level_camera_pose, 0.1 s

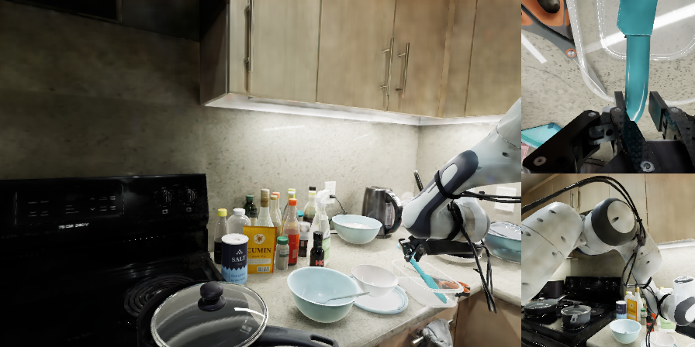R 525 369 821, 4 87 49, -100 6 -3, 29. Camera 442, 0 11 99, 100 -3 0
R631592455504587549400506497029

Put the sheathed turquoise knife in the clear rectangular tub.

R632583453503588548400506495034
